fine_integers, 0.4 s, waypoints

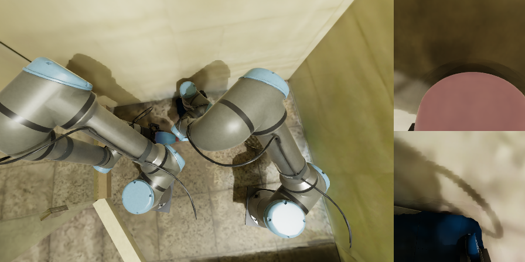R 467 153 20, 0 0 -100, -88 -47 0, 10. L 279 305 36, 3 -55 -84, 100 6 0, 81. Camera 101 11 1059, 24 9 -97, 13 -99 -6
46708,15280,2015,-26921,16170,-57,1020,27921,30535,3631,18292,19412,-5443,8134

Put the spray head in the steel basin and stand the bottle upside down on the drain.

46626,15154,1984,-26993,16139,-55,18,27930,30510,3637,18288,19393,-5450,4177
